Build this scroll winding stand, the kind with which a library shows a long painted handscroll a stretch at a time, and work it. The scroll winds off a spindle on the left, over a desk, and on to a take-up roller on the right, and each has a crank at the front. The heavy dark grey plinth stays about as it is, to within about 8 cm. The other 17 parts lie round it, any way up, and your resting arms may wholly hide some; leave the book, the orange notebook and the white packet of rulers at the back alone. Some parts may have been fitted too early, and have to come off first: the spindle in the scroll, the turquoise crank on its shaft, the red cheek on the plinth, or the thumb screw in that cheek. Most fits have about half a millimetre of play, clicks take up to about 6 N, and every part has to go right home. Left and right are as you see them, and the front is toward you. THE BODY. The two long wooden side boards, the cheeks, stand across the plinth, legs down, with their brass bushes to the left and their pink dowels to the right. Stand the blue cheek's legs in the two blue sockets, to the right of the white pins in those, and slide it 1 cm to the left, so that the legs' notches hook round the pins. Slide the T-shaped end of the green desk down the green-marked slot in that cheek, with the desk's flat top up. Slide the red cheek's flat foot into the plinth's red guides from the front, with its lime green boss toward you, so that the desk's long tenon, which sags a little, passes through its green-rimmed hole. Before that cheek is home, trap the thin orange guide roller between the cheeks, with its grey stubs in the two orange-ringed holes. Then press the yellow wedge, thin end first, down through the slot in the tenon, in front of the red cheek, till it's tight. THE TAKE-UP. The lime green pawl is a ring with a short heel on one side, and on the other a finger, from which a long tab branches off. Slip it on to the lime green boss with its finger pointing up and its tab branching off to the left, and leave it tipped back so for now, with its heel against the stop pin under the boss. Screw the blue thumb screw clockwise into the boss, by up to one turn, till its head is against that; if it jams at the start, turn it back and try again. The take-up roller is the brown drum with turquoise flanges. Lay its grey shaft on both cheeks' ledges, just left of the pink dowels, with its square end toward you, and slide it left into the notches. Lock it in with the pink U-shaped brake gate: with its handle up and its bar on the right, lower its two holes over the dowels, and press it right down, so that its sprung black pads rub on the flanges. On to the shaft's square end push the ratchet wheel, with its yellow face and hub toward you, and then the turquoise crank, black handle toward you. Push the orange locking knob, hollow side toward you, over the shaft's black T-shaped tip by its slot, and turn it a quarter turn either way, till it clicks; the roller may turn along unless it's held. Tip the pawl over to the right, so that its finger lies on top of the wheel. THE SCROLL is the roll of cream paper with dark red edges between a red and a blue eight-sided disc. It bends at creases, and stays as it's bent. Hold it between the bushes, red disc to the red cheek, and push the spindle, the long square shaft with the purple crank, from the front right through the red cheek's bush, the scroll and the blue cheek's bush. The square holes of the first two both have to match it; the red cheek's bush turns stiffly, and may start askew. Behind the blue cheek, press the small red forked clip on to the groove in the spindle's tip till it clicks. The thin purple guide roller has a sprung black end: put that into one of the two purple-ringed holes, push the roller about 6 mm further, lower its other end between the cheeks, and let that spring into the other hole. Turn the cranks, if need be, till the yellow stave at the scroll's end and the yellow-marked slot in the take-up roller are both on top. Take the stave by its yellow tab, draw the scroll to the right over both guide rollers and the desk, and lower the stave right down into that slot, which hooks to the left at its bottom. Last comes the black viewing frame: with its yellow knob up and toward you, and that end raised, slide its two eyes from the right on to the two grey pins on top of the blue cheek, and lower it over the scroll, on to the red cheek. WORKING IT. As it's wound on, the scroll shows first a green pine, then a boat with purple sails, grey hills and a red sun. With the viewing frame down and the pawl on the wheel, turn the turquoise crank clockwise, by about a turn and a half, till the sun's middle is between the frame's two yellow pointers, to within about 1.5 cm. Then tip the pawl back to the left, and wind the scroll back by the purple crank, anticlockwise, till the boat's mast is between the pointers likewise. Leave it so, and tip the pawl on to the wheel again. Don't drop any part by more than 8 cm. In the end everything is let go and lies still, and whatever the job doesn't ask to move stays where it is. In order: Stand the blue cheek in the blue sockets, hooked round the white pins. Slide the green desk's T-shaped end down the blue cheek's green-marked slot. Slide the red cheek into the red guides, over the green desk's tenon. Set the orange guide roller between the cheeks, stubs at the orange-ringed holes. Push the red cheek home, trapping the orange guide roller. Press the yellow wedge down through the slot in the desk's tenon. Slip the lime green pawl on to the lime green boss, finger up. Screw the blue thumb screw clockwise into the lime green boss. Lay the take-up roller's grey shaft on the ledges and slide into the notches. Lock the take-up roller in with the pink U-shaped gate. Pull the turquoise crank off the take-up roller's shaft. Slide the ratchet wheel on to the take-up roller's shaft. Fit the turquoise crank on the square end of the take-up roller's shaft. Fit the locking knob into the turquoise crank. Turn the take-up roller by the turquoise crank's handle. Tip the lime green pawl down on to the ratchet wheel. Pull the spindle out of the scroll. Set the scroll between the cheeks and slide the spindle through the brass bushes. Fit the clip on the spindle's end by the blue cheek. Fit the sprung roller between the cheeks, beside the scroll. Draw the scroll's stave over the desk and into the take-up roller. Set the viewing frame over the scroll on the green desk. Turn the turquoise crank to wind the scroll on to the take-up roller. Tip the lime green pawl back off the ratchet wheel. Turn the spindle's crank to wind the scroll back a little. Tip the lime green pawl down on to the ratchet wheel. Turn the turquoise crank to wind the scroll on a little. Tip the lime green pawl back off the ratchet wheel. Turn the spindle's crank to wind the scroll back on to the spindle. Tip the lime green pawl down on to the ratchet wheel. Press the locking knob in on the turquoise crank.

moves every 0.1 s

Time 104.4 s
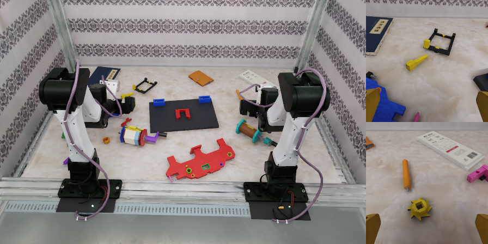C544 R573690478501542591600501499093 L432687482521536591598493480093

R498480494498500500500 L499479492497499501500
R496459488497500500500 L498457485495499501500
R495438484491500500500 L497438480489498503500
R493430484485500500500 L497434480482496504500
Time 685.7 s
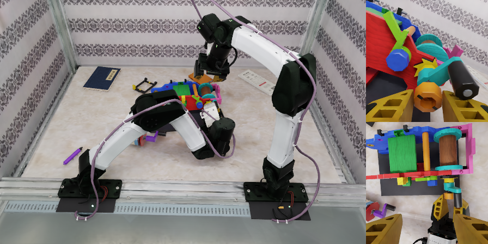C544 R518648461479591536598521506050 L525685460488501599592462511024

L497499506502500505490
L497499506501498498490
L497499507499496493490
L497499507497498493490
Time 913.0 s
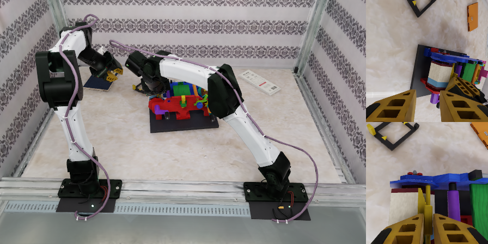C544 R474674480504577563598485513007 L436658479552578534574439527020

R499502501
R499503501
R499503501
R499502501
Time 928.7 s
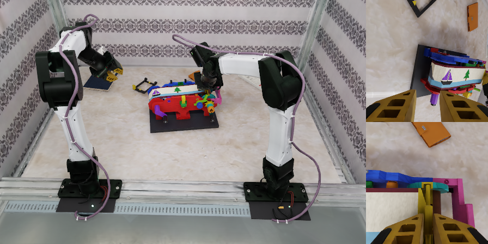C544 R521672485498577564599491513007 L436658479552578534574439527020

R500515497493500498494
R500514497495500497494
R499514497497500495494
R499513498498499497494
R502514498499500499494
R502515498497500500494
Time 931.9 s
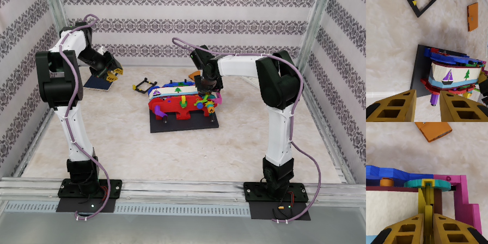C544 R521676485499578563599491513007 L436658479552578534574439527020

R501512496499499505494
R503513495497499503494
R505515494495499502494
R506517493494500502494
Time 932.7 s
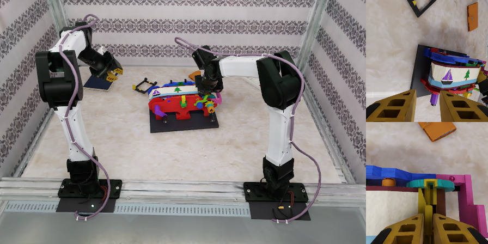C544 R521677485495579562599496513007 L436658479552578534574439527020

R505517492496499494494
R505518492496499496494
R506518493496500498494
R507518493496500498494
R506518492496499497494
R505518492496499497494
R505518492496499497494
R505518492496499497494
R505518492496499497494
R505518492496499497494
R505518492496499497494
R499510495498498500494
R493503498501496502494
R491504497500497502494
R491506496499498502494
R492506497499498502494
R492505497499498502494
R492505497
R492505497
R492505497
R492505497
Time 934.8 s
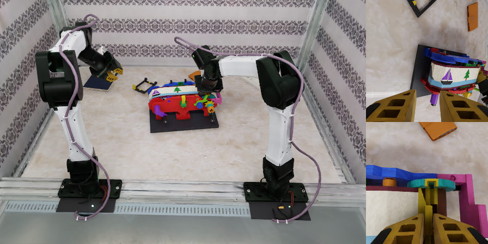C544 R520677485495579561599496513007 L436658479552578534574439527020

R493505497
R494504498
R495504498
R496503498
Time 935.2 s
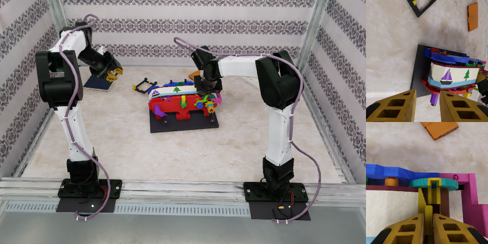C544 R520677485495579561599497513007 L436658479552578534574439527020

R496503498
R499499500501499501514
R501494503502501501500
R500494504
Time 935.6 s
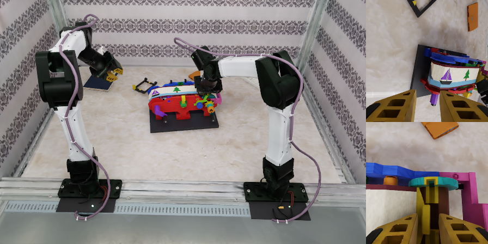C544 R520678485495579561599496513019 L436658479552578534574439527020

R500493504502501501494
R500493504502501501494
R500493504
R502493505
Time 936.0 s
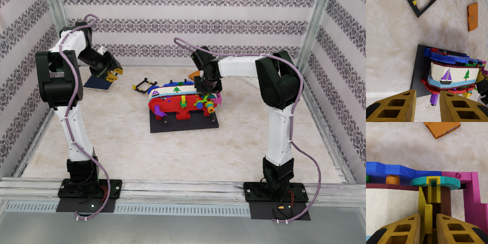C544 R519678485494579560599497514014 L436658479552578534574439527020

R502493505
R502493504
R503489497501502499500
R504486490500502499500
R504485489
R505481487
R505477487
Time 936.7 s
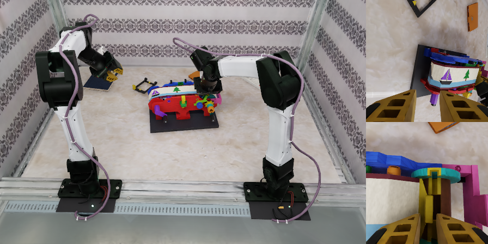C544 R519677482495581558599495515014 L436658479552578534574439527020

R505474488502503501500
R506471489503504501500
R505471495505503503500
R504471500506503503500
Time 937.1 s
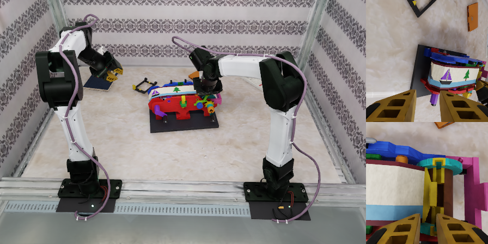C544 R519676478494582556599495517014 L436658479552578534574439527020

R504473503507503503500
R504474504507503503500
R505474506507504503500
R505474507508504504500
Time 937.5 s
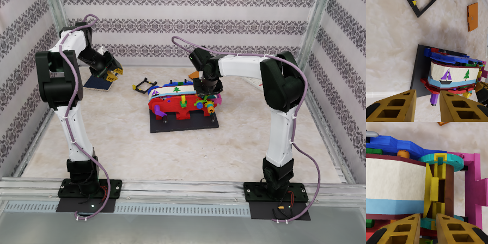C544 R519676477494583555598495517014 L436658479552578534574439527020

R505473507508504504500
R505474507508504504500
R504475508507504503500
R504482508506504502500
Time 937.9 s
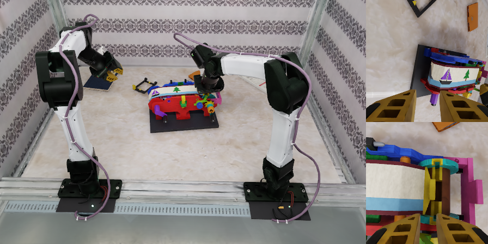C544 R519671477493581558599497516014 L436658479552578534574439527020

R503489508505503501500
R503495506503502500500
R502496505503502500500
R501496504
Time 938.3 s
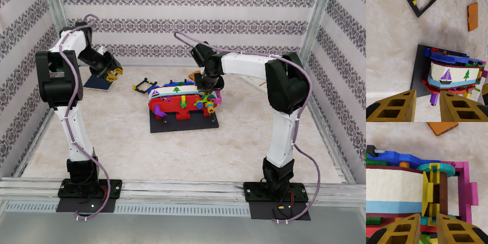C544 R519670478494580559599497515014 L436658479552578534574439527020

R500497504
R499497503
R499497503
R499498502
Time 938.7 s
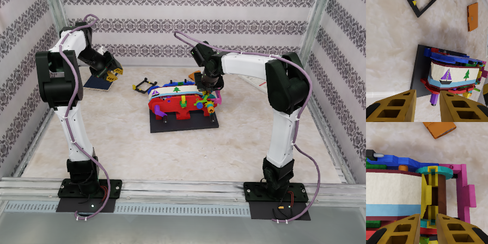C544 R519669478494579561599497514014 L436658479552578534574439527020

hold
hold
hold
hold
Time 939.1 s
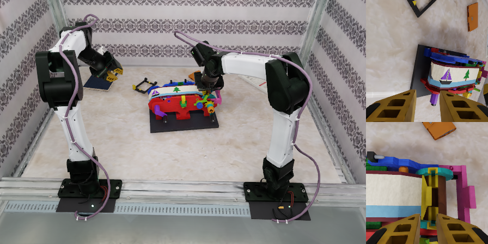C544 R519669479494579561599497514014 L436658479552578534574439527020

R502495500496497507500 L501494512505505504540
R505489500492496513500 L502489524510510509540
R506485499489493519500 L503493534514514512540
R502485495487490521500 L504504536516516515531
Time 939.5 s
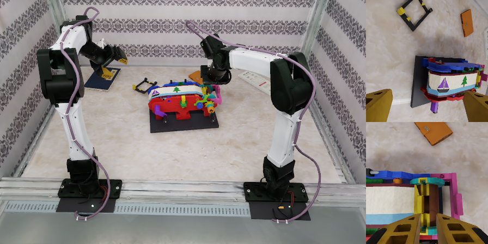C544 R524664482485579560599510511014 L436654486550578538579441517075

R498491489484487522500 L507517534515517516522
R495497485482485522500 L507521538518518517507
R494500484481484523500 L507522542521518518500
R493502483482484524500 L507522545523518518500
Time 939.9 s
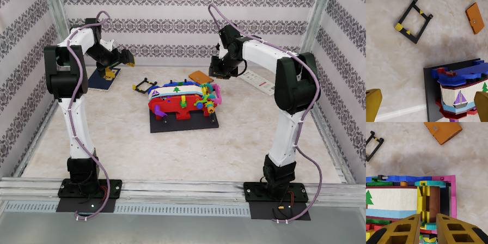C544 R528659484466579551594532513014 L438662494546580539587451498089

R492505484482484524500 L508525545523518518500
R491509484481483525500 L509531543522518518500
R488511485484485518500 L507525532517514514500
R488517486484485519500 L507529528516513514500
